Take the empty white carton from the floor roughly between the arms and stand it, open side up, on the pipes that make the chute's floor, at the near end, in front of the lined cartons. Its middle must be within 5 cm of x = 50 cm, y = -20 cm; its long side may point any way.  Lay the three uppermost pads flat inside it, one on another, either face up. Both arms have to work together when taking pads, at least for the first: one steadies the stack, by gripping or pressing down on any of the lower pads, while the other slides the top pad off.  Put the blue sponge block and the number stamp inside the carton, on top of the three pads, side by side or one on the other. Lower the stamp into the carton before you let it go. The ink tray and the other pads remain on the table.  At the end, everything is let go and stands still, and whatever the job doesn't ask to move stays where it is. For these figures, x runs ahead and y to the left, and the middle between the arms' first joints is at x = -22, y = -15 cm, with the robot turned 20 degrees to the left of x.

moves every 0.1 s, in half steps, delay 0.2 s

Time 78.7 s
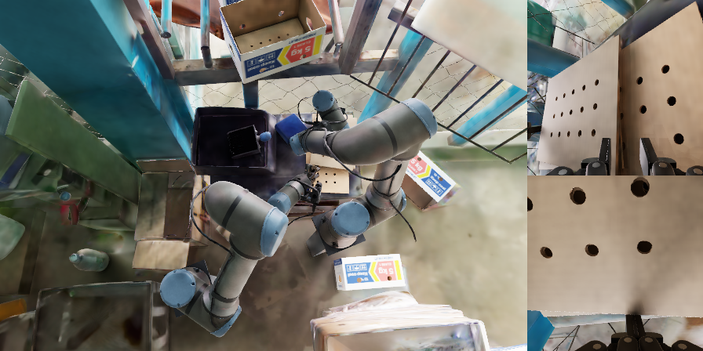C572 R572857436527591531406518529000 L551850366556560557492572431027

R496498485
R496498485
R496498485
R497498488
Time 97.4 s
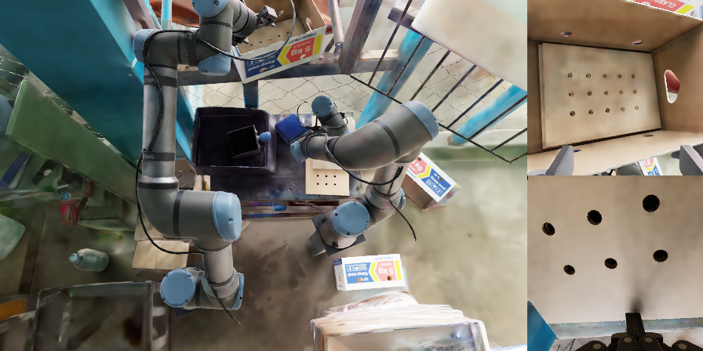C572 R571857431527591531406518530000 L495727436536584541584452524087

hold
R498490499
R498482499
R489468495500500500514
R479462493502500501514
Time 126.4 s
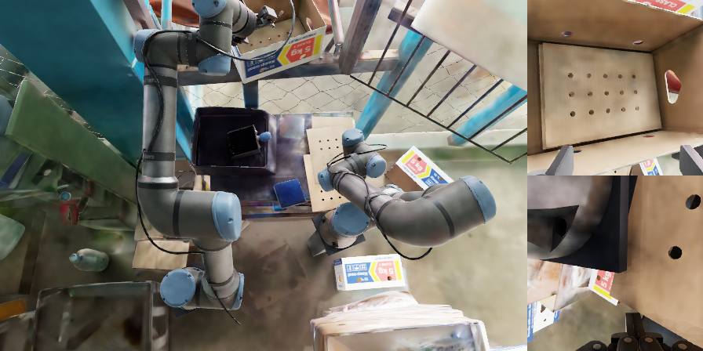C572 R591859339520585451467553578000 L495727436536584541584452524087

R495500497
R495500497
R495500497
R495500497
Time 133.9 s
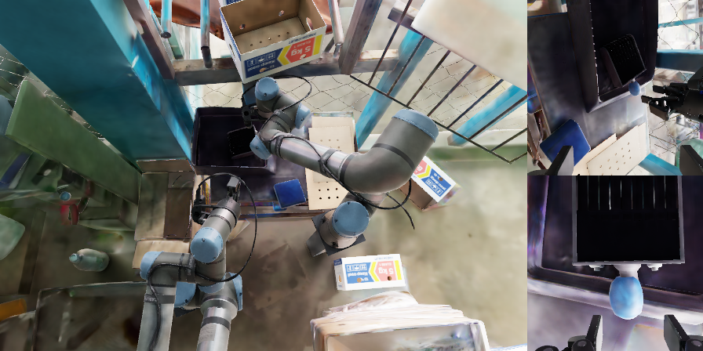C572 R501833403500600500481500598055 L476783330519572567510431571087

hold
L505504503497504501500
L521514507494512504500
L542530515488526508500
L565546521484538510500
L581564524481548513500
L601582520478556514500
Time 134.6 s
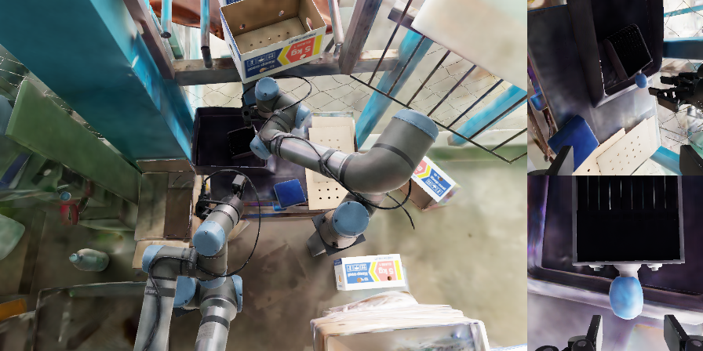C572 R501833403500600500481500598055 L481786331523576561519435573087

L610600514475562515500
L620614503474566514500
L621626490474566512500
L618632478475564511500
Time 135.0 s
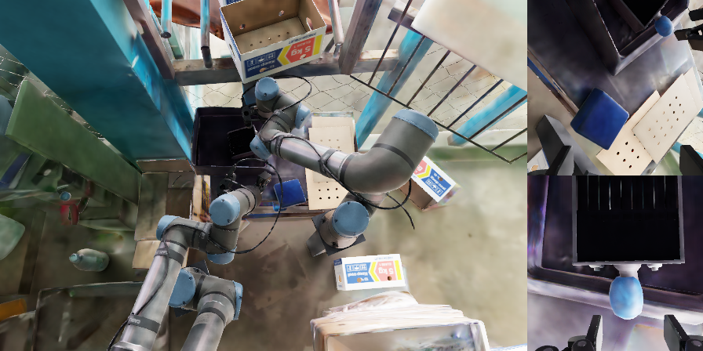C572 R501833403500600500481500598055 L499802334534586539550448569087

L608634466477560507500
L595626458480556506500
L577610457483546503500
L557586463488536503500
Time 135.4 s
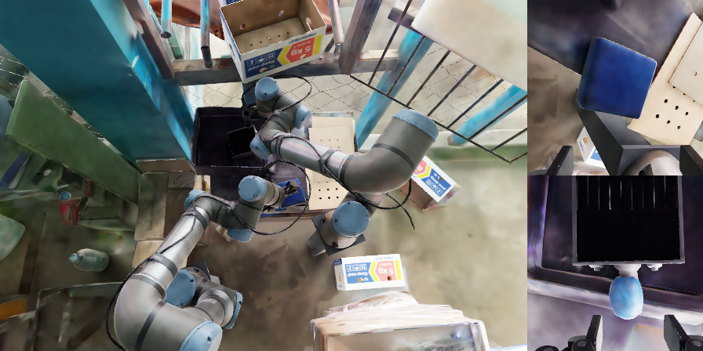C572 R501833403500600500481500598055 L519826330538592511578462550087

L535554477491522500500
L516524490496510500500
L505504498
hold
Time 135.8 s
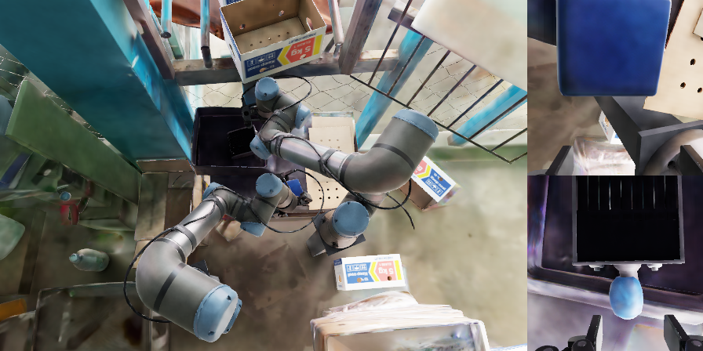C572 R501833403500600500481500598055 L529840324537593495587467536087

hold
hold
L511506501500500500471
L522514501500500500471
L524516500500500500471
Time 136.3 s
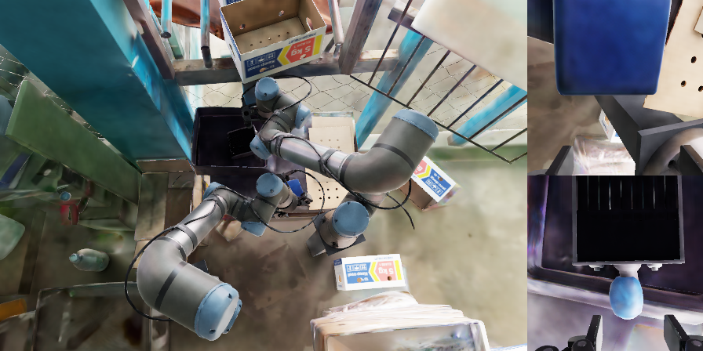C572 R501833403500600500481500598055 L529841323537593495587467536087

L524516500500500500460
L524516500500500500471
L523516502500500500471
L522516501500500500460
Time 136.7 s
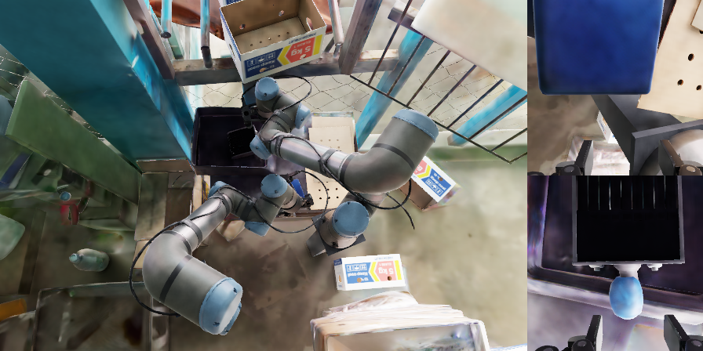C572 R501833403500600500481500598055 L533843323537593495587467536050

L524516500500500500471
L522516499500500500471
L520520500500500500480
L514524502
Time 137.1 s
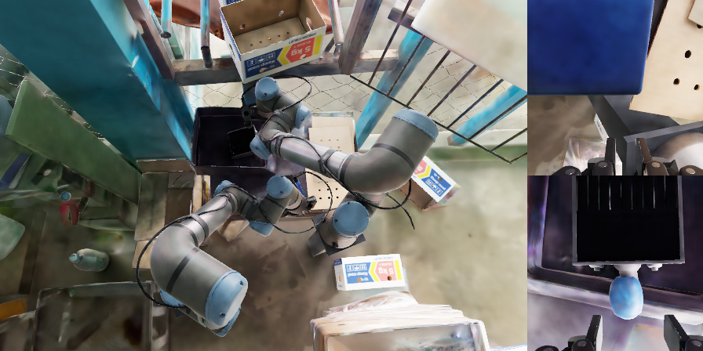C572 R501833403500600500481500598055 L537846323538593495587467536012

L516530503
L516530503
L516530503
L516530503
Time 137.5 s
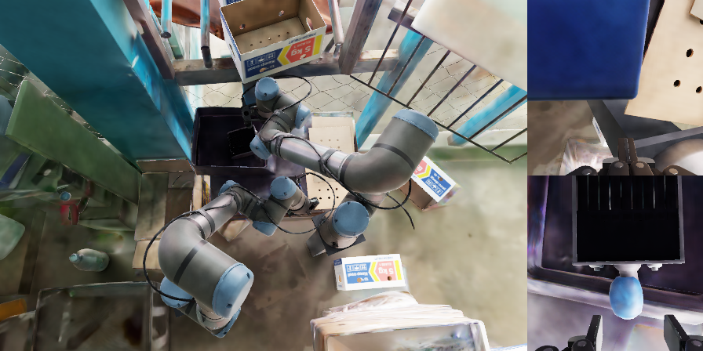C572 R501833403500600500481500598055 L540851324538593495587467536000

L514530502
L510522502
L507522503
L505526503
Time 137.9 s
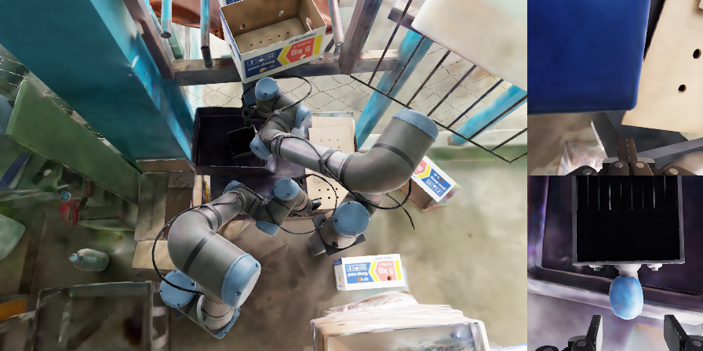C572 R501833403500600500481500598055 L543856324538593495587467536000

L504522502
L506510511
L508502521
L513502530
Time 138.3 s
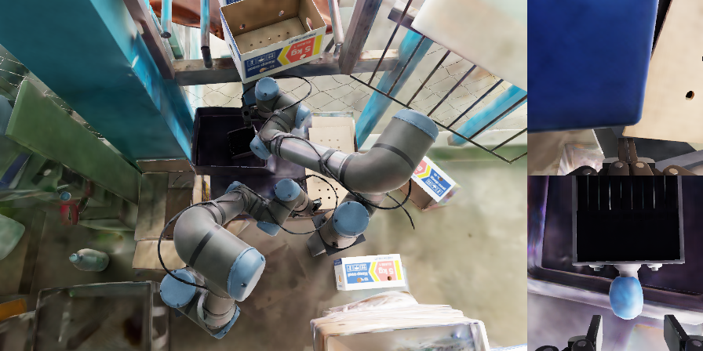C572 R501833403500600500481500598055 L544859325538593495587466536000

L512502532
L508502521
L515500507
L522500495
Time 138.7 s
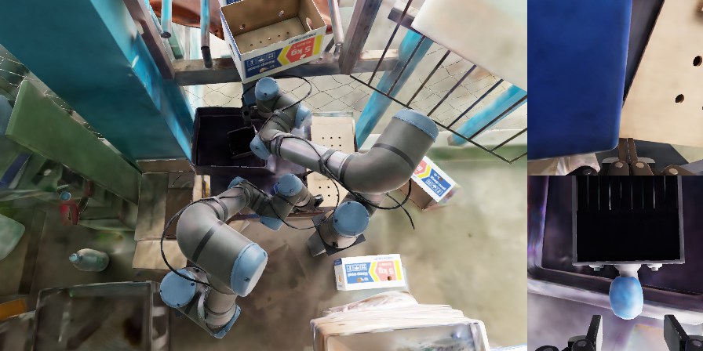C572 R501833403500600500481500598055 L546859329538593495587466536000

L525500494
L525502498500504500500
L526502501500506500500
L533502504500510500500
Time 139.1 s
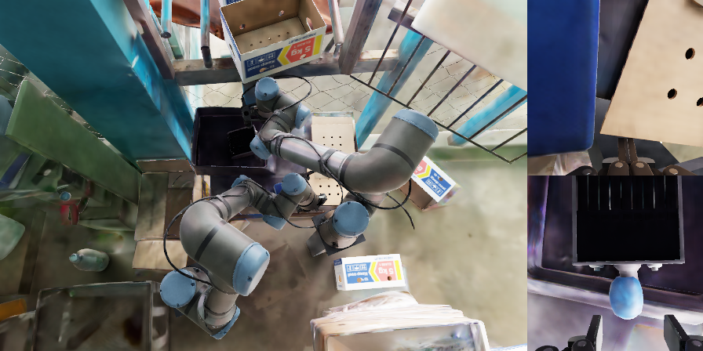C572 R501833403500600500481500598055 L550859329538593495587466536000

L531500504500510500500
L533500504500510500500
L531500504500508500500
L533502504500508500500
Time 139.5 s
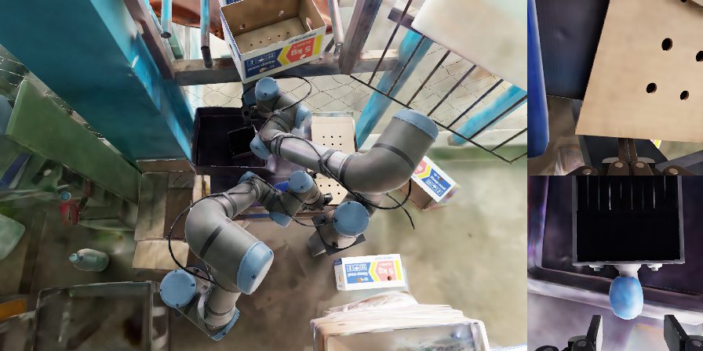C572 R501833403500600500481500598055 L555859330537593493589466531000

L523502502500508500500
L511500510500514500500
L499498517500520500500
L495496524500522500500
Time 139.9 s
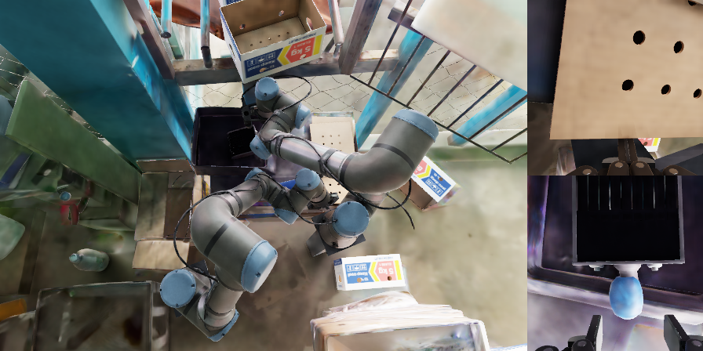C572 R501833403500600500481500598055 L560859331537593492591466526000

L494498522498520499500
L498500514498514499500
L498502514500514500500
L496502514500514500500
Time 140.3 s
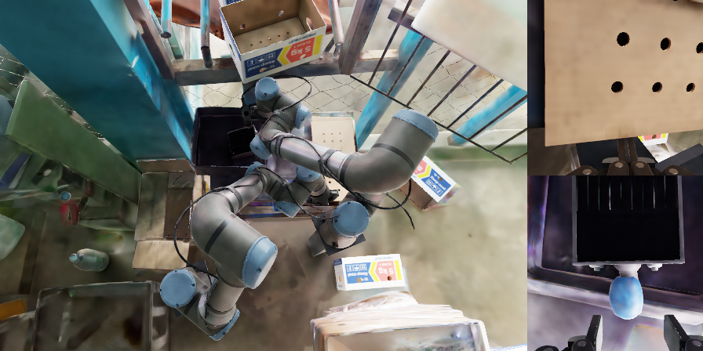C572 R501833403500600500481500598055 L560858334535593487593466514000

L494502517500514500500
L495502515500512500500
L499502513500512500500
L497502512500512500500
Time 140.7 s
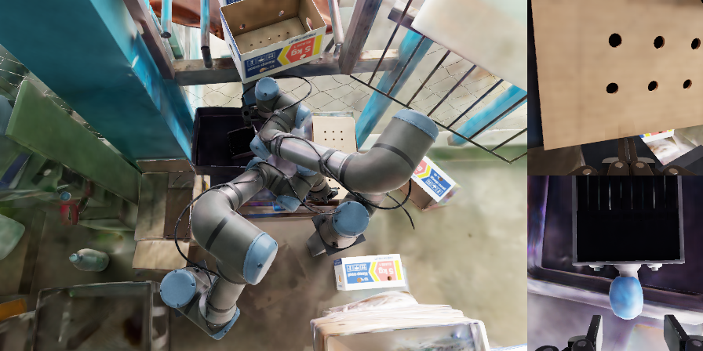C572 R501833403500600500481500598055 L559858337534593484594466506000

L498502510500508500500
L498500508
L498500508500502500500
L497502507498504499500
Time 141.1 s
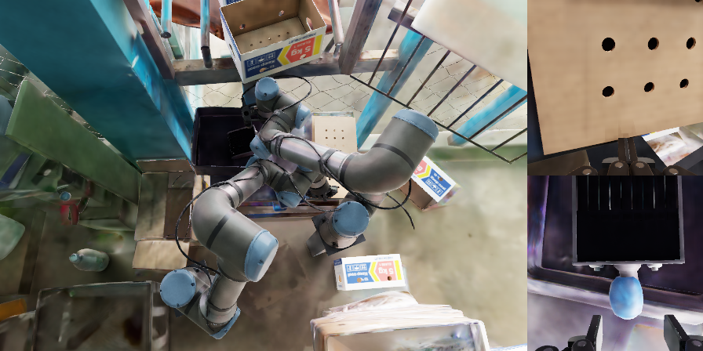C572 R501833403500600500481500598055 L559858339533593482594466500000

L496502509
L497502507
L498502508500502500500
L499502506
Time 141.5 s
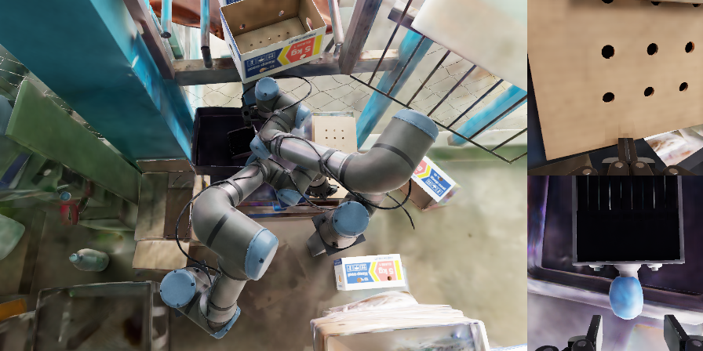C572 R501833403500600500481500598055 L558858340533592481594466499000

L499502506
L497502505499502502500
L497502507
L497502507
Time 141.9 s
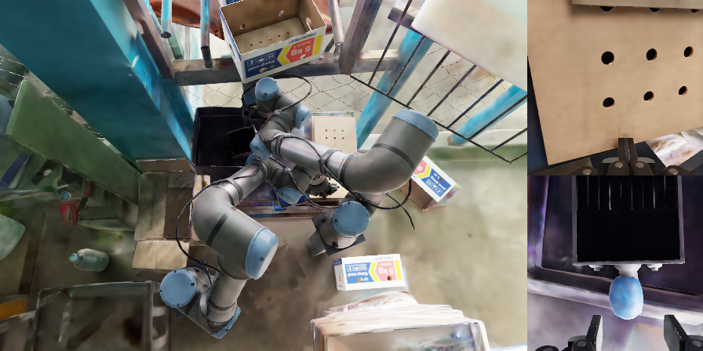C572 R501833403500600500481500598055 L558858341533592481594466498000

L497502507500502500500
L497502505
L497502505
L497504505500502500500
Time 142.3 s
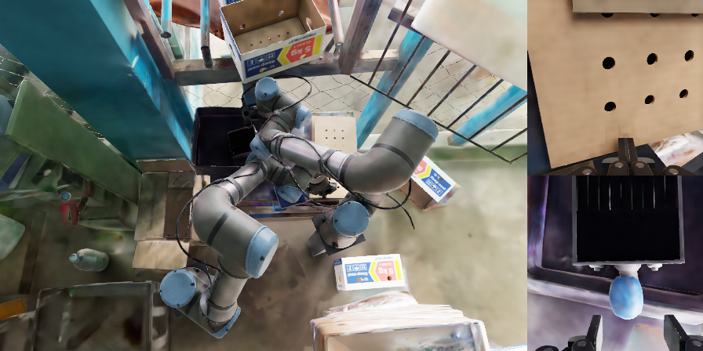C572 R501833403500600500481500598055 L558858342532593480594466496000

L497504505
hold
hold
hold
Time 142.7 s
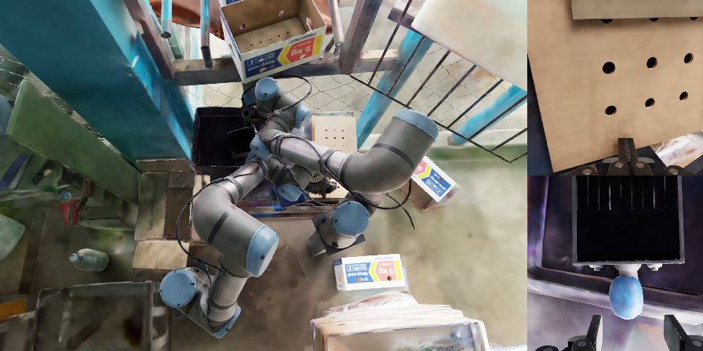C572 R501833403500600500481500598055 L558858343532593480594466495000

L499496497
L499490497
L510490493503502499500
L522492490507504499500
L534496489512506499500
L534498489512504499500
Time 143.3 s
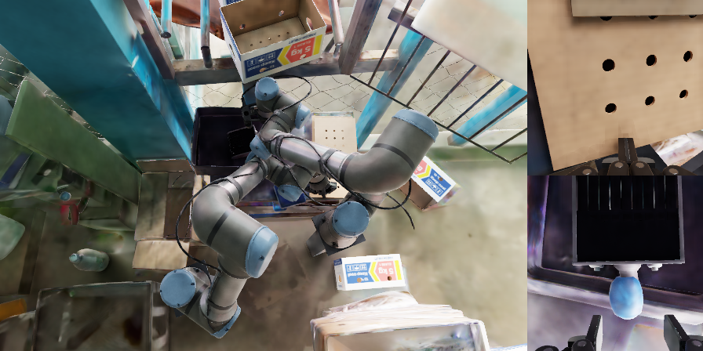C572 R501833403500600500481500598055 L558857342532593480594466494000

L533500491510504498500
L524500491507504499500
L524502491507504499500
L527502490510504498500
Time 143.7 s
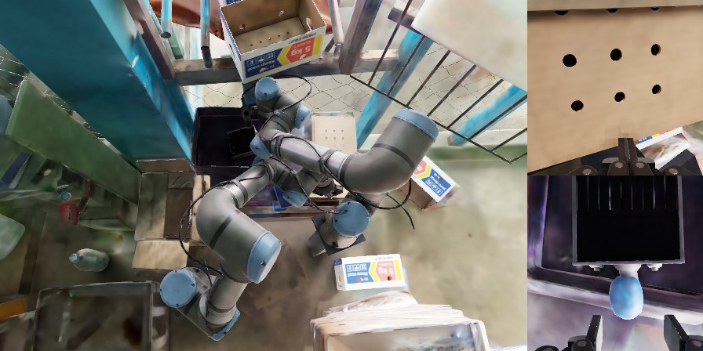C572 R501833403500600500481500598055 L564857340532594486593466489000

L532502488510504498500
L528502487510506498500
L525502489507504499500
L522502490507504499500
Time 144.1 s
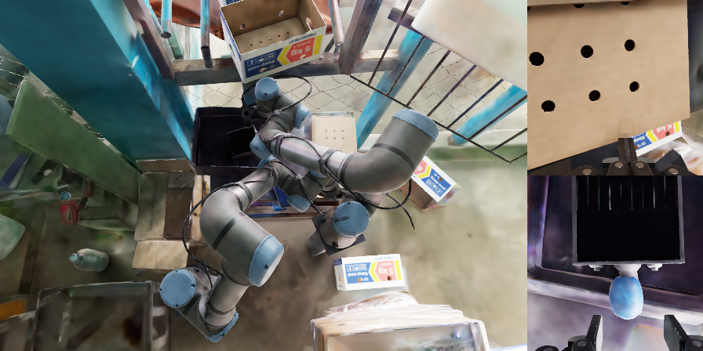C572 R501833403500600500481500598055 L569857339533594490593466485000

L518502491
L511508494
L505512498
L500512500
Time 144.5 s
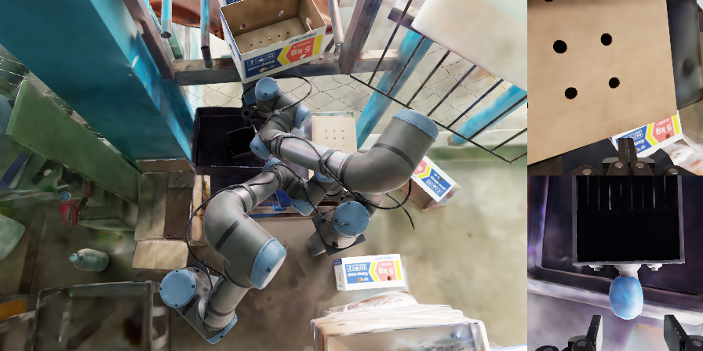C572 R501833403500600500481500598055 L572857337533594493592466482000

L500506504
L498504508
L498502510
L496500509
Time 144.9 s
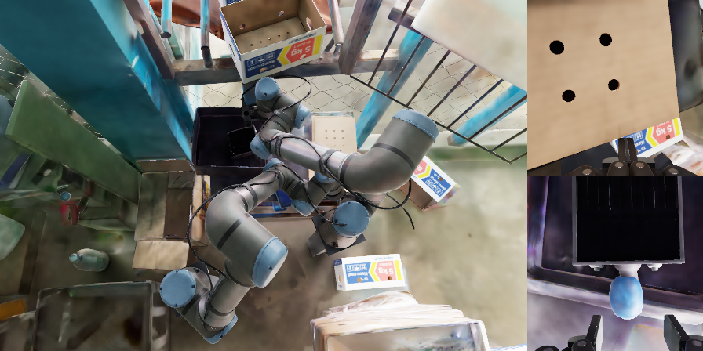C572 R501833403500600500481500598055 L573859338533594493592466482000

L497500507
L497500507
L497500507
L495500506
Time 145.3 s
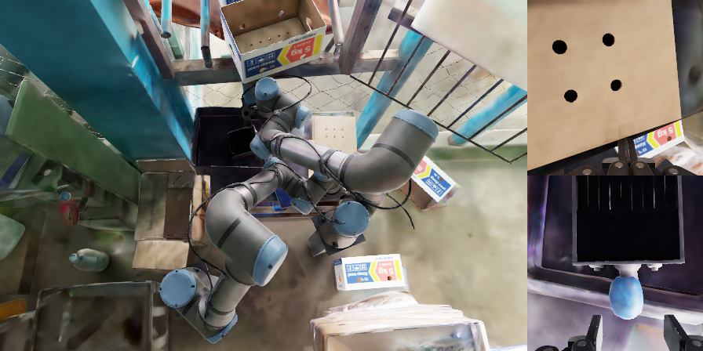C572 R501833403500600500481500598055 L572859339533594493592466482000

L497500505
L498500504
L498500504
L497500505
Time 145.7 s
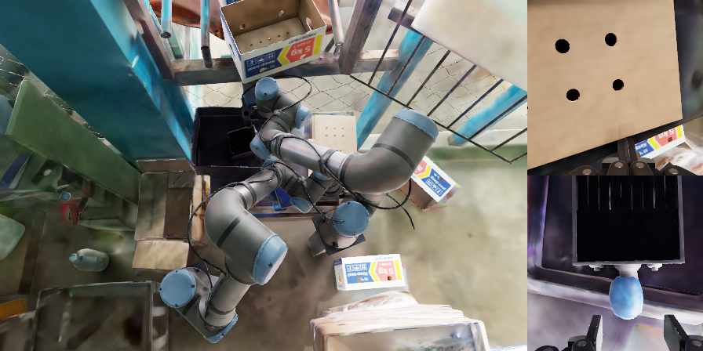C572 R501833403500600500481500598055 L571859340533594493592466482000

L497500505
L498500504
L498500504
L498500504
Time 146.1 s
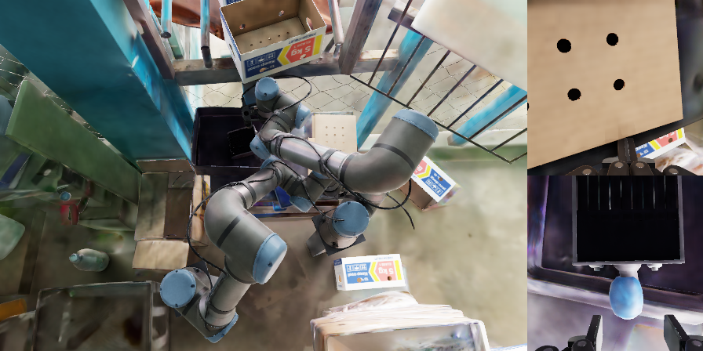C572 R501833403500600500481500598055 L571859341533594493592466482000

L497500505
L496500505
L497500505
L498500504
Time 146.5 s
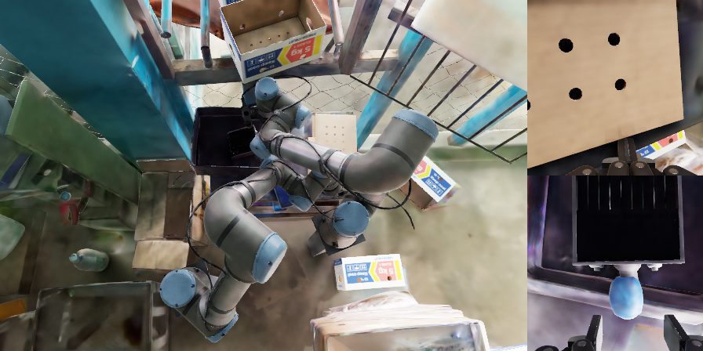C572 R501833403500600500481500598055 L570859342533594493592466482000

hold
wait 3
L478474496
L456448495
L433428482509506500514
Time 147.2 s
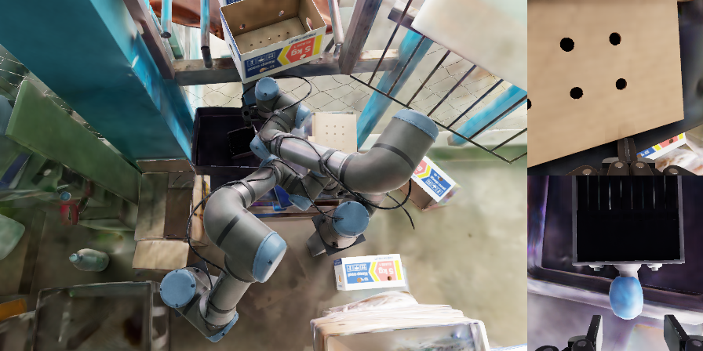C572 R501833403500600500481500598055 L570859343533594493592466482000

L429428473515512500514
L440450472517514501531
L457470482513510501520
L470488488511506501517
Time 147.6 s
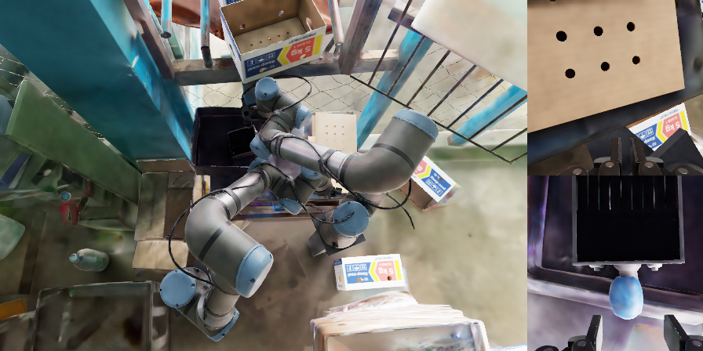C572 R501833403500600500481500598055 L559848339533594496591467476013

L470488488509506500505
L470488488509506500500
L470488488508508502500
L477490492508506502500
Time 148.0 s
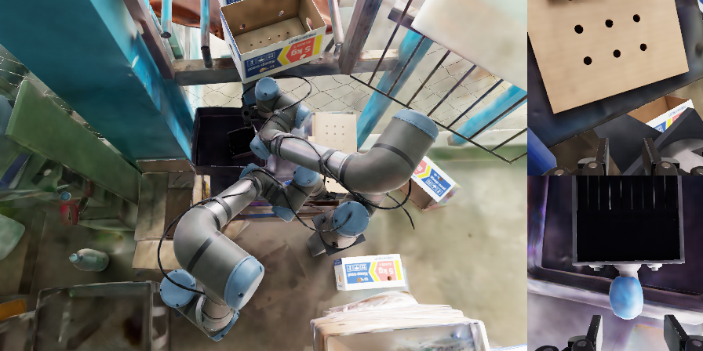C572 R501833403500600500481500598055 L553845337532595501590469469031

L477492492508506502519
L474494490509506500519
L467494489511508501519
L467494489511508501507
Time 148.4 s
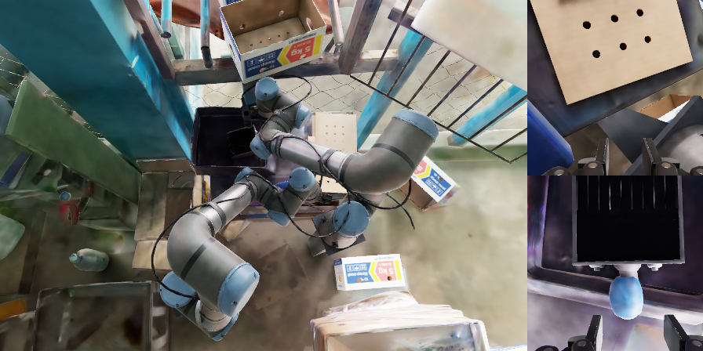C572 R501833403500600500481500598055 L548843335532595504589472464037

L469496490511506501500
L468494488511506501500
L476496491508506502500
L476494491508506502518
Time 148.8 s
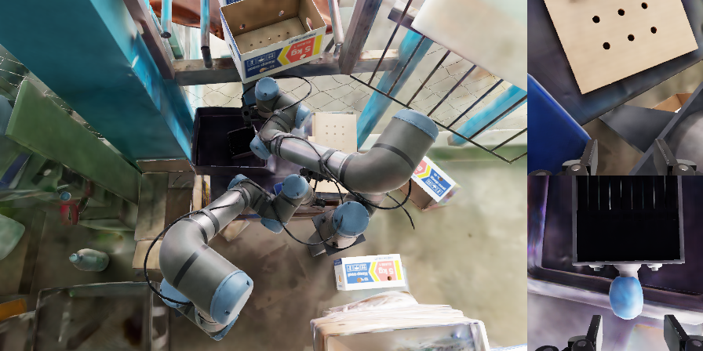C572 R501833403500600500481500598055 L543843333532594509587474458051

L473496492508506502518
L467494489511508501518
L467494489511508501506
L469494490509508500500
